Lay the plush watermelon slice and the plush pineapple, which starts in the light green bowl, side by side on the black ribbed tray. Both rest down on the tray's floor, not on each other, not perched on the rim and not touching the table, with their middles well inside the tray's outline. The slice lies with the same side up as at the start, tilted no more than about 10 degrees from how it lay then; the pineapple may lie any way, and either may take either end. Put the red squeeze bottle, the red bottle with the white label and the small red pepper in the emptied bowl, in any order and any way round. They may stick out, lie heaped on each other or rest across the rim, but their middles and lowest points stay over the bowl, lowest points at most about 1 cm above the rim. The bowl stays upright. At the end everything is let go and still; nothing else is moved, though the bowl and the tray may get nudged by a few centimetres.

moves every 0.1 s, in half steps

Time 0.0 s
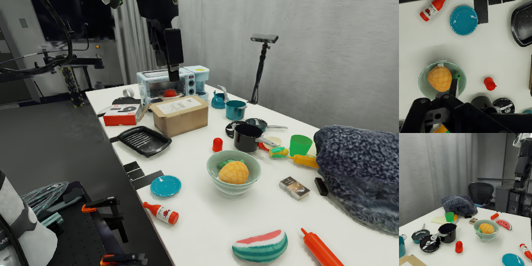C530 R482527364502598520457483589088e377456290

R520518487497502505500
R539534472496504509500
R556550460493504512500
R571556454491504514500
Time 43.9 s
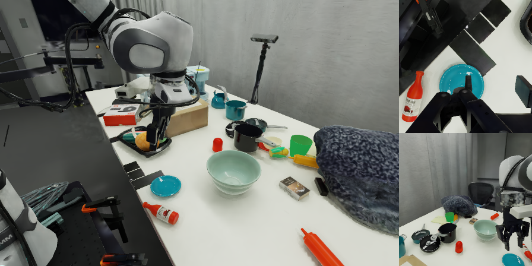C530 R467583377475597505520500598058e407451312

R524494402507516511500
R524494404507516511500
R524494404507516511500
R525494406507514511500
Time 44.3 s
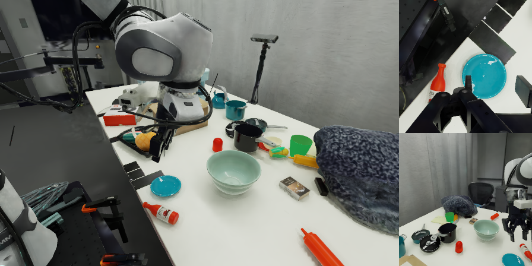C530 R472583363469595510527499596058e407451309

R525496408507514511500
R528498411505514511500
R530504412505516513500
R535510413503516514500
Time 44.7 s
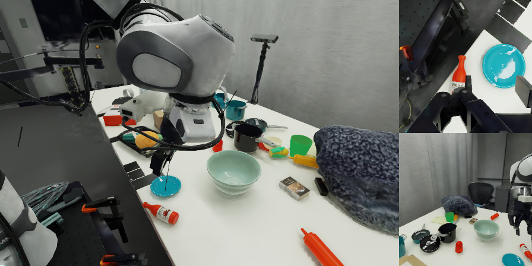C530 R476583348463592516534497594058e409451307

R537526415501514514500
R535538424499512515500
R527538442498510511500
R522542456498508511500
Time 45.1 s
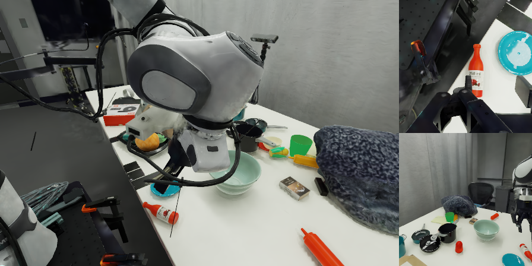C530 R480586338459589520539497592058e414452308

R517542467498508509500
R514540472498506509500
R513530476497506505500
R510528481497504505500
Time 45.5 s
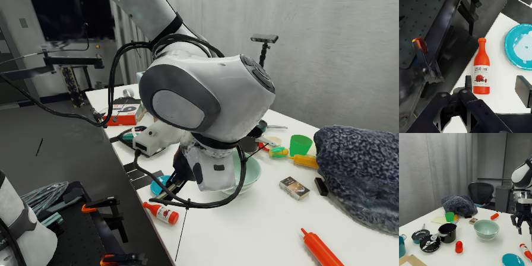C530 R481591335456587522542498591058e421453312

R508524484497504503500
R507524486
R506524484
R508526484
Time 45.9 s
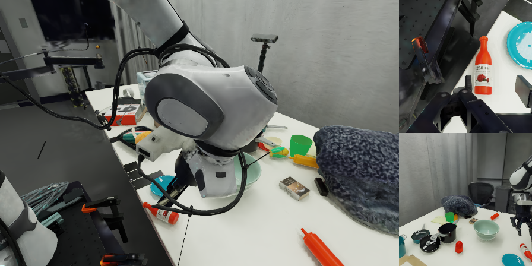C530 R481594334454586522542499591058e424454313

R508526484498506500500
R511524485498506499500
R511520485496504499500
R511514485495504497500
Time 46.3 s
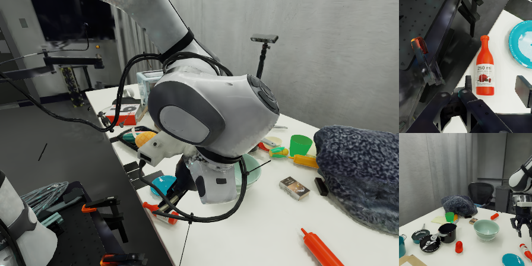C530 R481596334453585523543499591058e426455314

R511510487495504497500
R509508487497504497500
R509508487497504497500
R508508490497504497500
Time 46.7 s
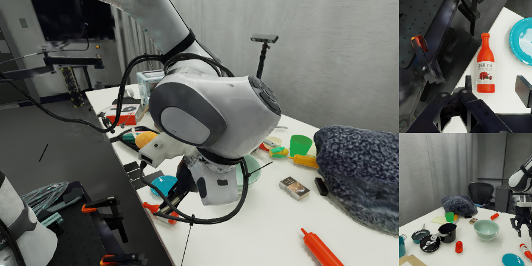C530 R482596333454586523543500590058e427455315

R504508493
R501506496
hold
hold
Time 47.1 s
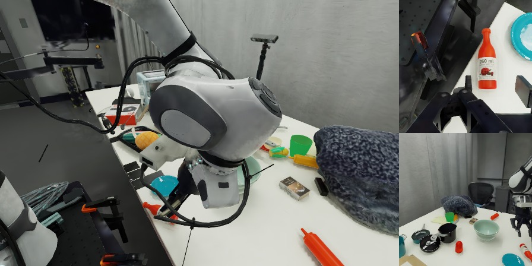C530 R483597332455586522544500590058e427455315

hold
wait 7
R490522511500502498500
R482546521499504496500
R472566527
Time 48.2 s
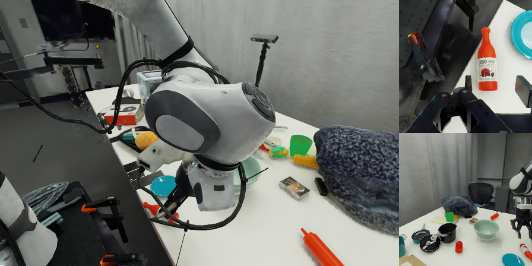C530 R482599333456587523546500589058e427455315

R468572528
R471566523
R479558517501498498500
R487550513
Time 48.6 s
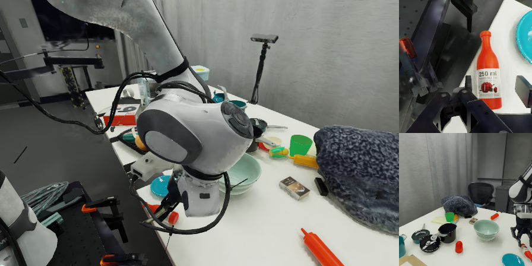C530 R477609337458588523548500588058e431457319

R491542513
R495534512
R498528511501496498500
R494520508502494500500
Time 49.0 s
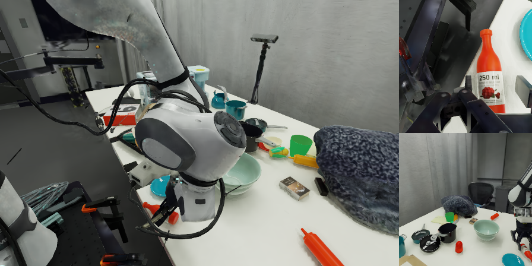C530 R476613338458588523549500587058e433459321

R489512505502492501500
R488508503502492501500
R486506503503490503500
R484504502501490504500
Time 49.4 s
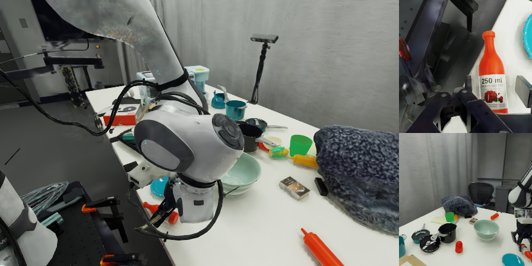C530 R475614337458588523548500588058e434459321

R486504503501490504460
R488502503501490504460
R492502502503490503460
R494502499503492503460
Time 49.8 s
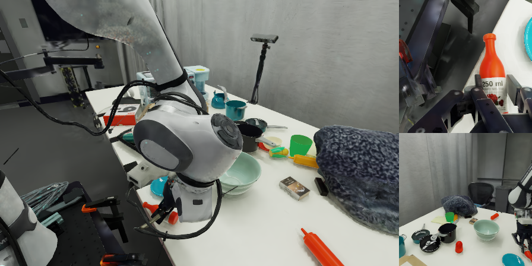C530 R474614338457587523548500588032e434459321

R494502499501492504465
R494502499501492504470
R494502499501492504470
R494502499501494504470
